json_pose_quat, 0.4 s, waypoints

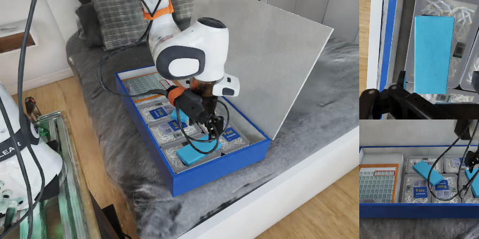R 444 31 158, -11 4 -99, -21 97 7, 88. Camera 216 -453 682, 24 72 -65, 91 -40 -11
{"arm": {"position": [0.444, 0.031, 0.158], "rotation": [0.054, 0.110, -0.992, -0.028], "gripper": 0.088}}

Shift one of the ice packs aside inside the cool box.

{"arm": {"position": [0.433, 0.035, 0.083], "rotation": [0.058, 0.113, -0.991, -0.032]}}
